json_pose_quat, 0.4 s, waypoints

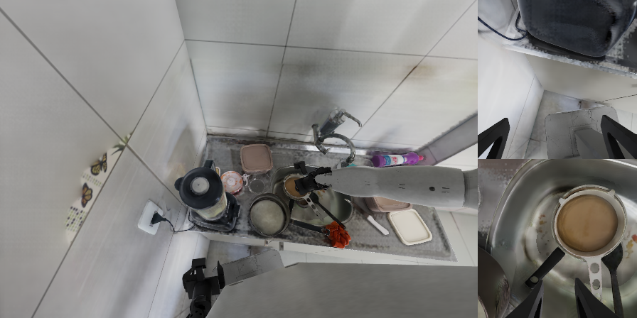R 394 -311 225, 21 5 -98, 8 -100 -3, 32. L 189 168 257, 64 -9 -76, -13 -99 1, 89. Base. Head -15 61. Camera 175 43 1035, 48 -12 -87, -26 -97 0
{"right": {"position": [0.394, -0.311, 0.225], "rotation": [0.021, -0.993, -0.036, -0.108], "gripper": 0.032}, "left": {"position": [0.189, 0.168, 0.257], "rotation": [0.028, 0.937, -0.060, 0.344], "gripper": 0.089}, "base": [0.000, 0.000, 0.000], "head": [-0.264, 1.056]}

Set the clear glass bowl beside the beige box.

{"right": {"position": [0.478, -0.201, 0.234], "rotation": [0.130, -0.947, 0.062, -0.288], "gripper": 0.033}, "left": {"rotation": [0.027, 0.936, -0.060, 0.345]}}
